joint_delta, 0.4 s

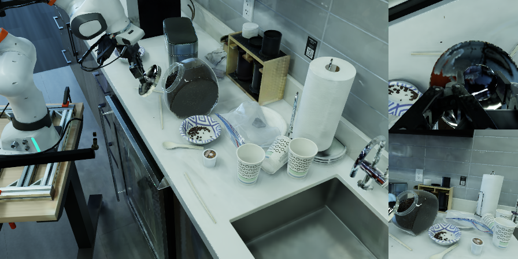R joints 5 -32 13 -165 6 151 9, 394 106 153, 30 3 -95, -4 100 2, 43. Camera 506 -1091 921, 5 76 -65, 100 -6 0

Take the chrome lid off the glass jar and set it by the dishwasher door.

R511581534557550399602460
